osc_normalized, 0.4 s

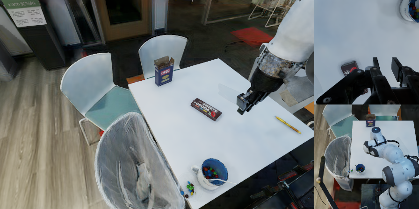R 451 144 273, 0 0 -100, -1 100 0, 26. Camera 286 562 672, 59 -29 -76, -43 -90 2

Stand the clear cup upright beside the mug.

[-0.002, 0.000, 0.002, 0.000, 0.000, 0.000, 0.42]
